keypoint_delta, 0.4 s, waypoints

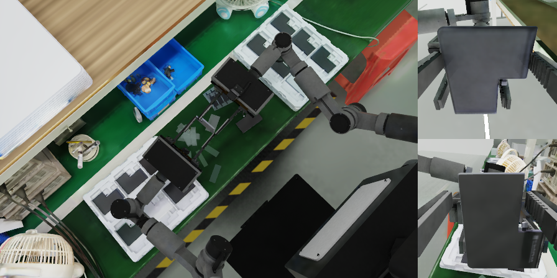R 3 916 278, -66 13 -74, -75 -7 66, 56. L -18 963 277, 65 -25 72, -76 -7 65, 65. Camera 1187, 0 97 25, 100 0 0

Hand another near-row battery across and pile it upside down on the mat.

R500500500481498517518502484 L500500500508501493492499507
